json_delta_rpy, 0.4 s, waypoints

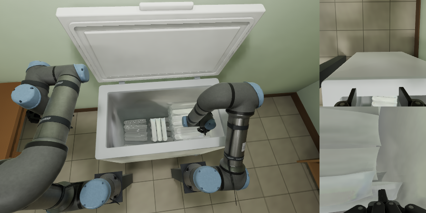R 299 -476 458, -46 -21 -86, 10 -98 19, 0. L 351 409 910, 0 0 -100, 100 0 0, 64. Camera 78 1 1688, 38 -9 -92, -11 -99 5

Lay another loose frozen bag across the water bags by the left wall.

{"right": {"position": {"x": 1.1, "y": -2.8, "z": 2.3}, "rotation": {"roll": -1.5, "pitch": 0.2, "yaw": 1.1}}, "left": {"position": {"x": 0.0, "y": 0.0, "z": -0.1}}}
